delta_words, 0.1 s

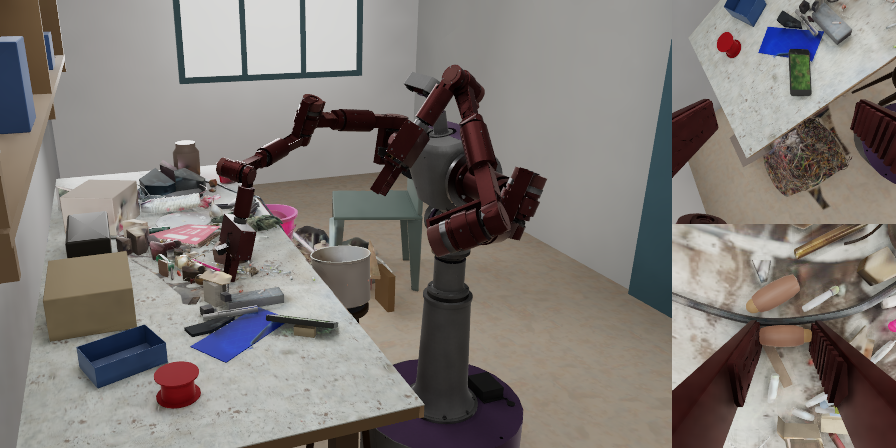R -305 773 1694, -22 97 -11, -44 0 90, 32. L 102 431 1421, -54 83 -17, 22 34 91, 92. Camera 790, 0 34 94, 100 0 0

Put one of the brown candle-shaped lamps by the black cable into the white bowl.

R right 5 up 3 away 2 tipaway 0 close 6 L up 1 near 2
